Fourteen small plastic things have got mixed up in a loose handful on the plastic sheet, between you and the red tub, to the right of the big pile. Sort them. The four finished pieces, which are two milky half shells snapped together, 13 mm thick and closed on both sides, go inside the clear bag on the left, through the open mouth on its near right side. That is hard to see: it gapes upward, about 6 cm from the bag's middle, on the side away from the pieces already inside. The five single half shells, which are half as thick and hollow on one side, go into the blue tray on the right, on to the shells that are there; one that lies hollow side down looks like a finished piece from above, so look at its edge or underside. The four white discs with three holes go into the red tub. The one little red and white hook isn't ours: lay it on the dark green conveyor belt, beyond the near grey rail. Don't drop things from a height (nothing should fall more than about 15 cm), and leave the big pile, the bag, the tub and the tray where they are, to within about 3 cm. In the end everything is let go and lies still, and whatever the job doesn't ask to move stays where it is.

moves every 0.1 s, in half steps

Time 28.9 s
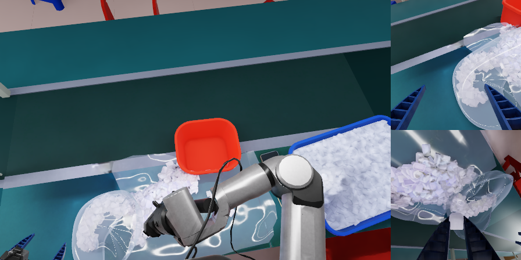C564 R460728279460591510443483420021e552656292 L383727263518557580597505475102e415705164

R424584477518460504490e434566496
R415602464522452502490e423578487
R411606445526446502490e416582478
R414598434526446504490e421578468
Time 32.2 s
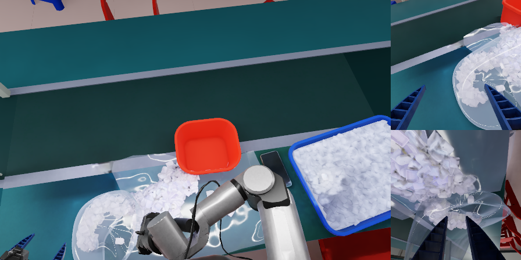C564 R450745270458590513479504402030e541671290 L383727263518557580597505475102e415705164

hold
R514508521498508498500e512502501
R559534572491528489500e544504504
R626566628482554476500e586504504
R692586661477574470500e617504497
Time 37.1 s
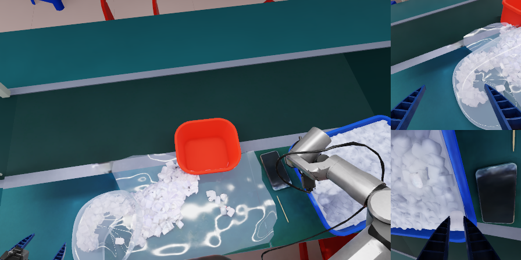C564 R608749332534593513406534501021e602649268 L383727263518557580597505475102e415705164

R657498473505520484490e527494464
R565500494505506494490e511498485
R545496490501506494490
hold
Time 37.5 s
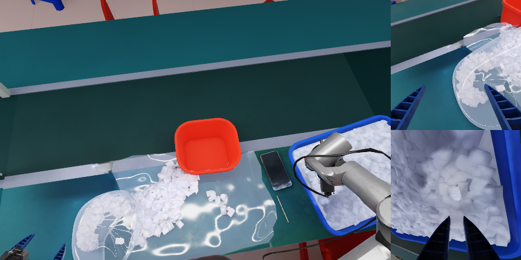C564 R622749330539591513408538508021e605648263 L383727263518557580597505475102e415705164

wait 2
R498502502500500502514
R500502502500500500510
R500500502500500500508
hold
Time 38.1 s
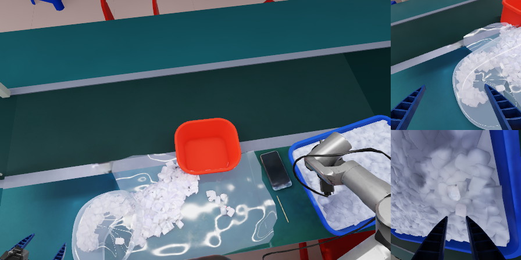C564 R622750330539591513408538507030e605649264 L383727263518557580597505475102e415705164

hold
hold
R492476497498498502500
R482454496498496504500
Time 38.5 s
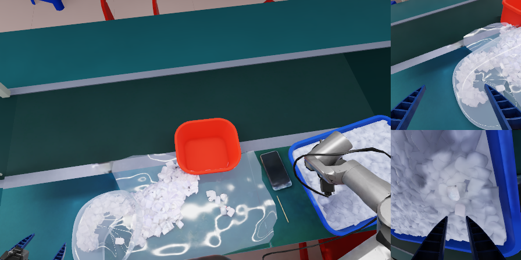C564 R621748329538592512407537506030e605648263 L383727263518557580597505475102e415705164

R458444496497494514500
R435448490492490521500
R458466496497492512500
R488486503
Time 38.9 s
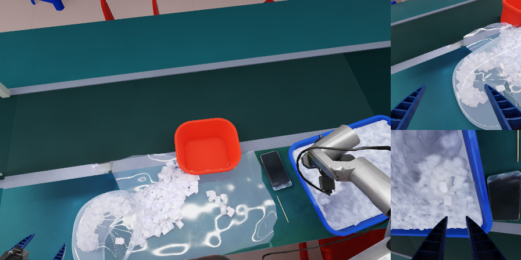C564 R612739328528595511404528500030e607643260 L383727263518557580597505475102e415705164

hold
hold
hold
R488506503500500502500e497504506
R445526507497498506500e488516523
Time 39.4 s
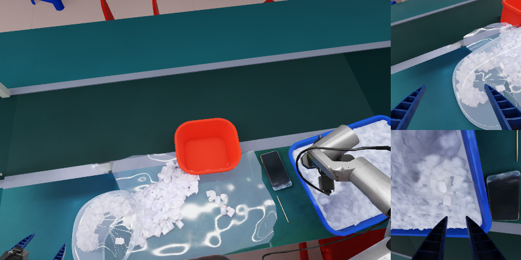C564 R610740328527596511404528500030e606644262 L383727263518557580597505475102e415705164

R384552511495494510500e472532546
R330572508495490514500e456544562
R291580496492488517500e441552571
R269582476490486519500e427560571
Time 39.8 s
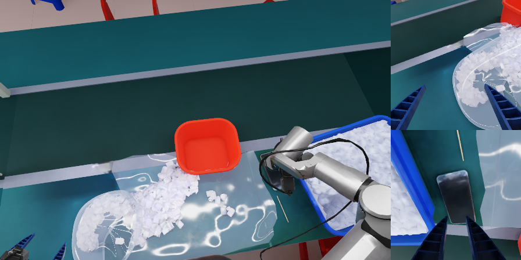C564 R575754329517598508402518495030e596652273 L383727263518557580597505475102e415705164

R263574455490486519500e417560567
R267564436490486519500e412558558
R288550422490486517500e413552548
R321536419491488513500e420544535
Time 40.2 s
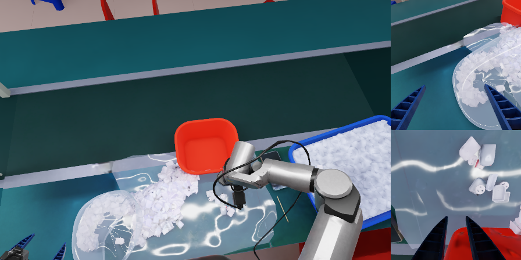C564 R530766316504600503401504487030e580663284 L383727263518557580597505475102e415705164

R366522429493490511500e435534524
R420512454495494508500e461520512
R470506481e484508504
R494502495
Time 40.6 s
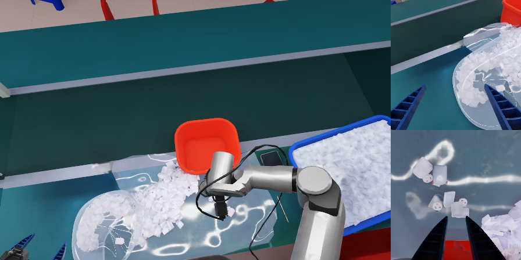C564 R516768308500600500401500484030e573667287 L383727263518557580597505475102e415705164

hold
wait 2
R498512500
R498522500
R498526498
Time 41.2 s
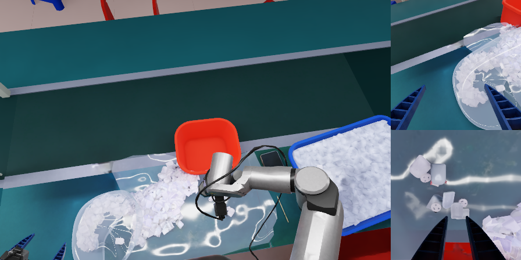C564 R516770309500600500401500484030e572668287 L383727263518557580597505475102e415705164

R500524496
R500520498
R500516496
R500512498
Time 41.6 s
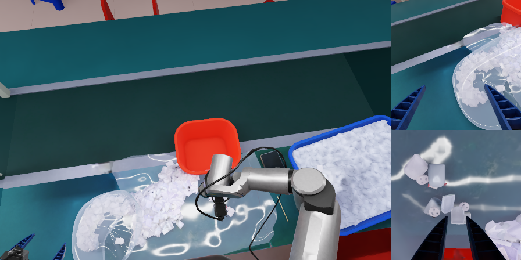C564 R516774308500600500401500484030e571670287 L383727263518557580597505475102e415705164

R498510498
R498506498500500500469
R500504498500500500469
R500502496500500500480
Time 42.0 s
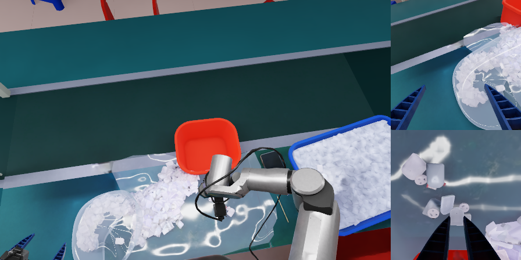C564 R516774309500600500401500484021e571671287 L383727263518557580597505475102e415705164

R500502496498500500480
R500502496498500500480
R508472503
R515444507500504500490
